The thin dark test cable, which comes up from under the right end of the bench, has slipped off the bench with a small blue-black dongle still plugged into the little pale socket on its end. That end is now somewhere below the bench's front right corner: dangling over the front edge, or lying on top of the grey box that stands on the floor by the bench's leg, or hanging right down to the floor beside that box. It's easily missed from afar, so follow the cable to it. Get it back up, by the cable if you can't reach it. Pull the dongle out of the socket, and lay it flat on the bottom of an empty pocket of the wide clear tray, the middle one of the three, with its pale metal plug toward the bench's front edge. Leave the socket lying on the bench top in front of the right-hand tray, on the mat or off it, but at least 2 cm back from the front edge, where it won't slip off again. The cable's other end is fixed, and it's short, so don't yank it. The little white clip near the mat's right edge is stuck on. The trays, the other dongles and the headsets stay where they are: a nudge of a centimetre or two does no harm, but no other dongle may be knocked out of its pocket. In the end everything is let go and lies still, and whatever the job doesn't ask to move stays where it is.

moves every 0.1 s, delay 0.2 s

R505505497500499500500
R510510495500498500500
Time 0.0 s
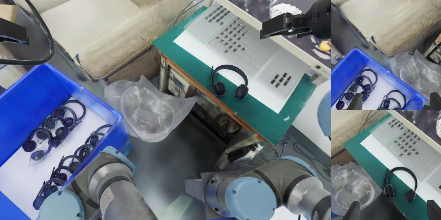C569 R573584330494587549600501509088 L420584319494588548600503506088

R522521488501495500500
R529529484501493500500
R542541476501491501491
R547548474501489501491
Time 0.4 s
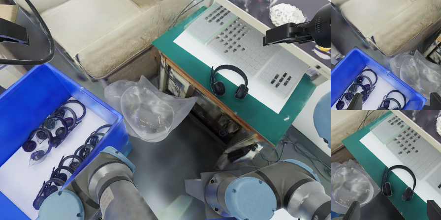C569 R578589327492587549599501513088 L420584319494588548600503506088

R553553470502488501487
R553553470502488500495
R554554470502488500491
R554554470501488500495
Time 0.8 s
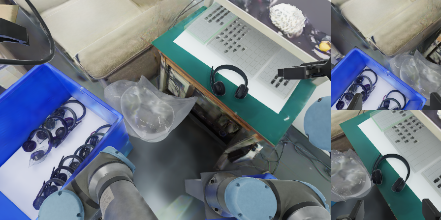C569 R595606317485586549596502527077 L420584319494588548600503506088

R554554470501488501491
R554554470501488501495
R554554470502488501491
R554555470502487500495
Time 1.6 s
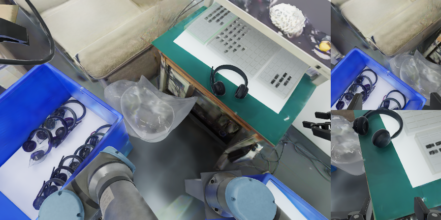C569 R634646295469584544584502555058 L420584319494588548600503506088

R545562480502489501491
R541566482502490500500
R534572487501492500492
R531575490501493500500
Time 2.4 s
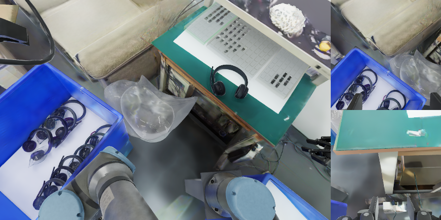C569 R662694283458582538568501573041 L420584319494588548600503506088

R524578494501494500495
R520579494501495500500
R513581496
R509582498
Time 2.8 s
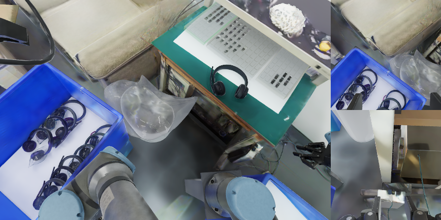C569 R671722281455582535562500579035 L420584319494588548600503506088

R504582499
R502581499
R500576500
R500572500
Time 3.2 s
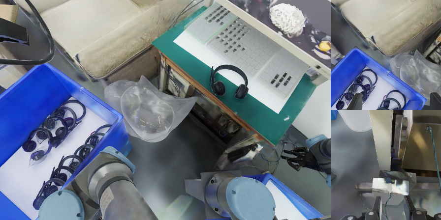C569 R674752280454582535561500580034 L420584319494588548600503506088

R501559500
R500548500
R501530500
R500521500
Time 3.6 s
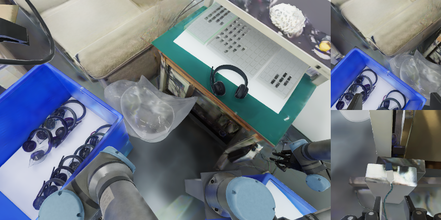C569 R674776280454582535561500580034 L420584319494588548600503506088

R501509500
R500505500
hold
hold
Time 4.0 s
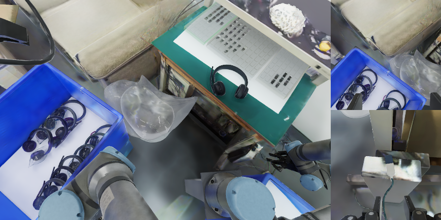C569 R674783280454582535561500580034 L420584319494588548600503506088

R499504498500498500500
R497509496500497500500
R494517494500496500500
R492522493500496500500
R494524495500497500500
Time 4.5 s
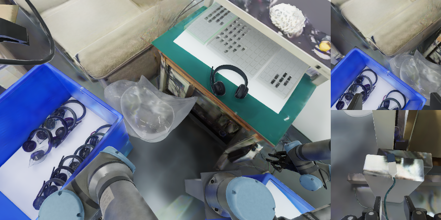C569 R673785279453582534559500581034 L420584319494588548600503506088

R496522497
R498516499500499500489
R499511500500499500489
R500505500500500500475
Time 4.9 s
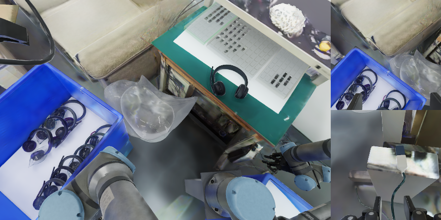C569 R671793277452582532556500583033 L420584319494588548600503506088

R500502500500500500485
R499500500500500500478
R499500500500500500492
R500500500500500500493
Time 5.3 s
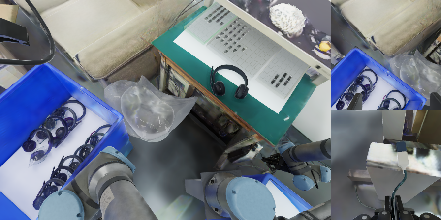C569 R671795277452582532556500583008 L420584319494588548600503506088

hold
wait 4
R500497500 L507503500501502499500
R500494500 L514505499502505498500
R500485500 L531512498505511496500
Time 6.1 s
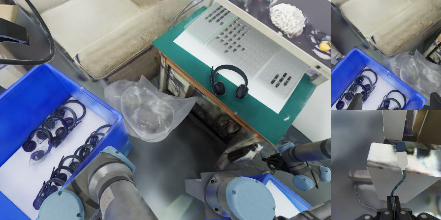C569 R671795277452582532556500583003 L420584319494588548600503506088

R501478500 L542516497507514495500
R501464500 L559522496510520493493
R501455500 L568525495511523492493
R500442500 L576528495512526491490
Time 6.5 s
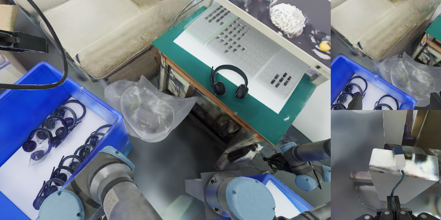C569 R671789277452582532556500583003 L432588318506584554600498492088

R500436500 L577529495512526490500
R499430501 L578529494512526490493
R499428501 L577528494513526490500
R499427501 L578528493513527490493
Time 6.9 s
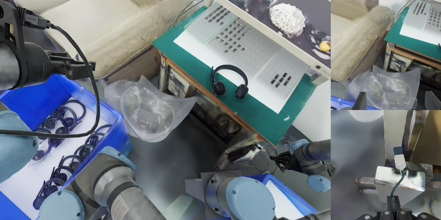C569 R671769277452582532556500583003 L458598316533573559591491461077

R499427501 L578528493513527490500
R498428502 L578528493512527491493
R498427502 L578529493512526491500
R498427502 L577529493512526490493
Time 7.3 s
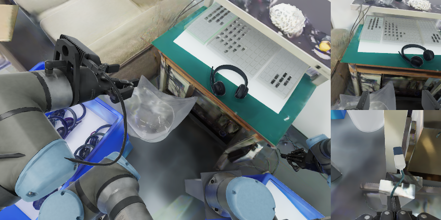C569 R671743277452582532556500583003 L487608314561558554572489431070

R498427501 L577529492511525490500
R498428501 L572527494506520490493
R499454501 L549519495501511493500
R499454502 L545518496497508493500
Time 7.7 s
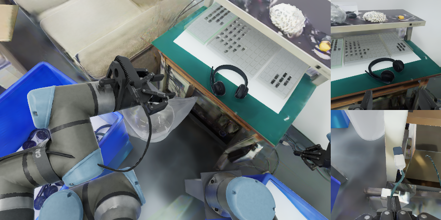C569 R670717278452582532556500583003 L515618311582543539545494411064

R498474501 L530511497498505496500
R497454502 L543518496491503494500
R498475501 L528511497491498495500
R497455502500502500497 L547520495483497492500
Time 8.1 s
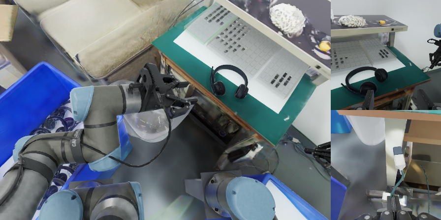C569 R669701278452582532556500583003 L530624310588537529535490407060

R492456505500506502497 L553520495478493492493
R492460505501505501497 L546519496480494493493
R488466507501507502497 L545518497477491493494
R480467510501511504497 L552520497473490492500
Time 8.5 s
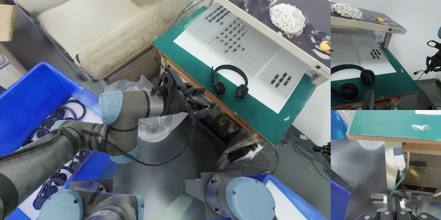C569 R668686279452581534559501581003 L547631308590534526538467414057

R470458515501518507497 L571527494463487489500
R464467518501520508497 L570527495463486489493
R464473518501521507497 L570528495463486489493
R463482518501520507497 L570528495464486490490
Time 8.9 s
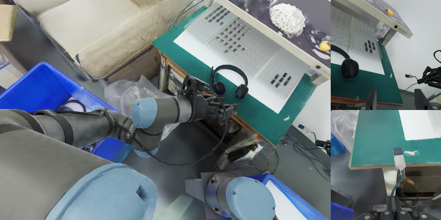C569 R660674283454578542571504570003 L567639307590534526543435437053

R464488516501519506497 L569528495464486490500
R465496515501517506497 L566527496468488491493
R465500515501516506497 L564527498471489491500
R466504514502516506497 L556527502480493494493
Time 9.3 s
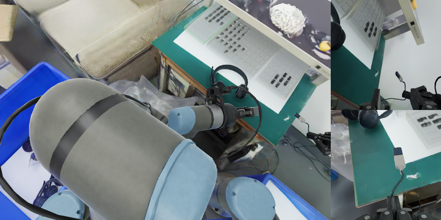C569 R647668289459574554585510551003 L592649305590535526540410481044

R466504514501515505497 L551527505485494496500
R471504512501513504497 L539523507493498498494
R475503511501511504497 L533520507497499499500
R483502507501508503497 L520514506
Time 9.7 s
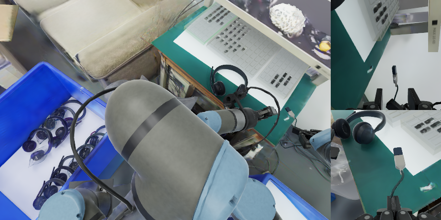C569 R635669294466570562593515533003 L612658305590534526534406508037

R488502504500506503497 L515510504
R494501502 L506505502
R497501501 L503502501
R499500500
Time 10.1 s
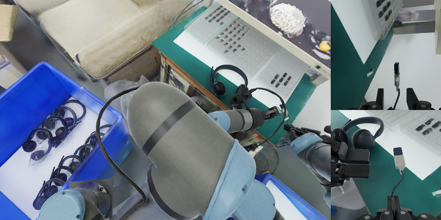C569 R629670297470569566595519524003 L620663307590534526533406509033

hold
hold
hold
hold
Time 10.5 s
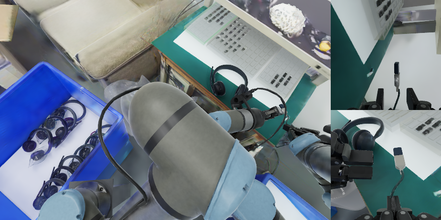C569 R628670297470569566595519524003 L620663307590534526533406509034

L505501501499499499500
L509501501499499498500
L518502503499498496500
L523503503499499495500
L525505504499499496500
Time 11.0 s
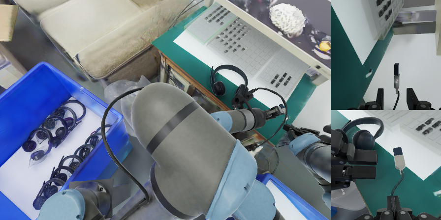C569 R628670297470569566595519524003 L622663308591533526532406510034

L523506504
L517505504
L514504504
L507503502499500499487
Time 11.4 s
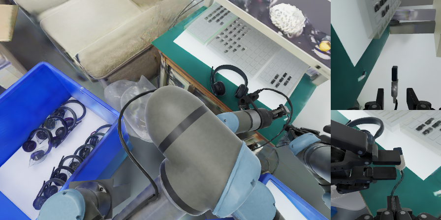C569 R628670297470569566595519524003 L630665309592530527528405512034

L504502500499500499487
L501501499500500500474
L501500500501500500485
L501500500500500500480
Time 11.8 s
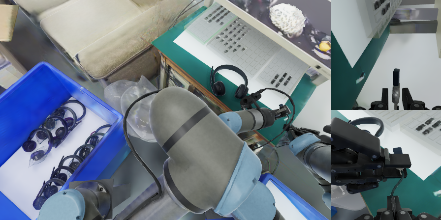C569 R628670297470569566595519524003 L633666310592529527527405513021

L501499500500500499492
L500500500500500500492
L500500500500500500492
hold
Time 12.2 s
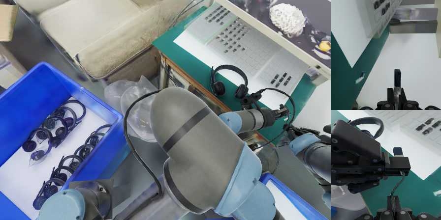C569 R628670297470569566595519524003 L633666310592529527527404512009

hold
hold
hold
R500500500500500500514
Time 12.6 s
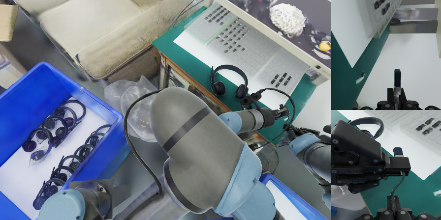C569 R628670297470569566595519524003 L633666310592529527527404512009

hold
R500500500500500500511
hold
R501498500499499499505
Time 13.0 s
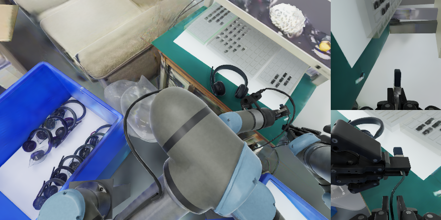C569 R628670297470569566595519524016 L633666310592529527527404512009

R502495500498499499507
R505486501495498499510
R507479502493498499500
R509471505489496499506
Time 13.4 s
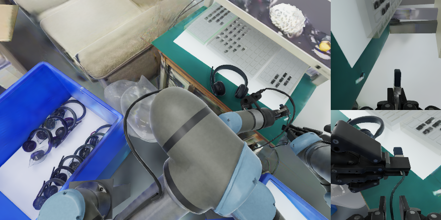C569 R629669297470570564595519524021 L633666310592529527527404512009

R509469508486496499500
R509470516481494498500
R507475521479494498500
R504485527479493498500
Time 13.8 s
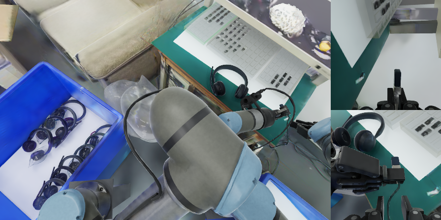C569 R632659299468579552594522525027 L633666310592529527527404512009

R501492529480494498500
R496501528483495498500
R494505526485496498500
R492510521489497499500
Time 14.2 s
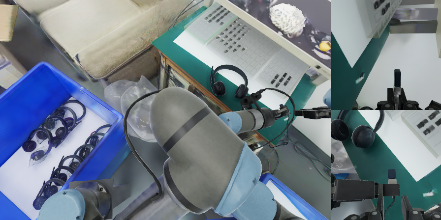C569 R633654308467590527593526527027 L633666310592529527527404512009

R493510519490497499500
R494508513494498500500
R496505510496499500500
R498502505
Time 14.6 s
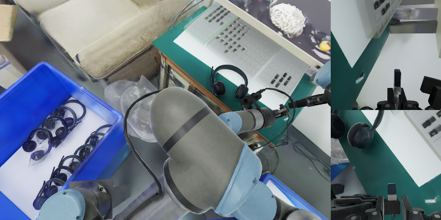C569 R631657315467594513592529526027 L633666310592529527527404512009

R499500503
hold
hold
R499503502500499500500
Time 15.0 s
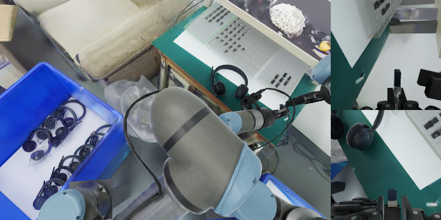C569 R630658317467594510592529526027 L633666310592529527527404512009

R498506502500498500500
R496512503500496500500
R494516502500496500500
R493517502500497500500
R494515501
R496510501
